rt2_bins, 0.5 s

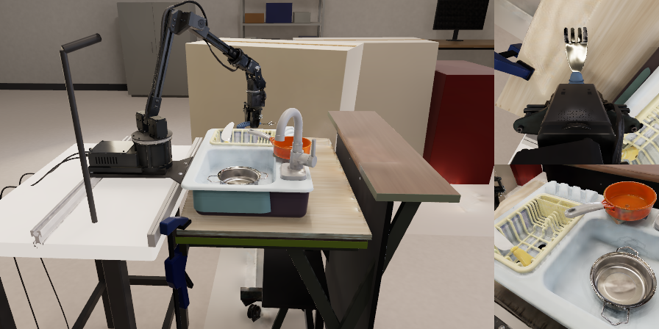R 246 231 84, -2 -3 -100, 51 -86 1, 22. Camera 261 -900 421, -2 92 -39, 100 2 -1

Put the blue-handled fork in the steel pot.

0 128 129 148 130 127 126 255
